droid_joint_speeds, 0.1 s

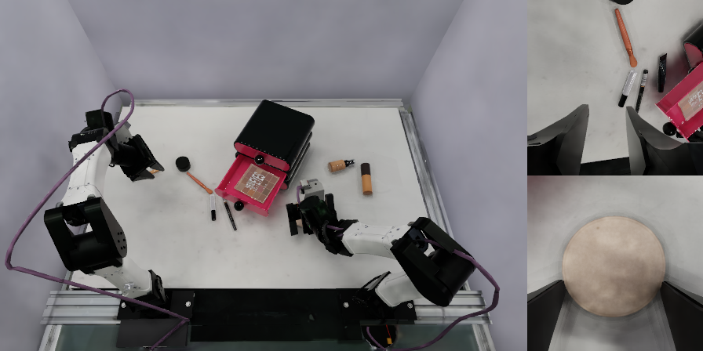R joints 42 85 26 12 20 19, 264 -127 19, 72 19 -67, 26 -96 1, 88. L joints 16 95 80 -55 22 -19, 351 332 164, 42 -27 -87, 41 -79 45, 38. Camera -147 7 965, 51 0 -86, 0 -100 0

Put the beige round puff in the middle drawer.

[-0.02, 0.07, 0.06, 0.01, -0.01, -0.01, 0.00, 0.00, 0.00, 0.00, 0.00, 0.00, 0.00, 0.57]
